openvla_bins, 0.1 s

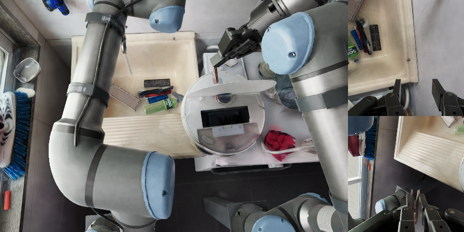R 103 -131 538, -64 43 64, 69 -6 72, 10. L -15 -364 783, -8 -4 100, 3 -100 -4, 43. Camera 980, 4 -27 -96

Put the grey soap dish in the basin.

128 128 128 128 128 128 0 117 132 116 130 128 122 127
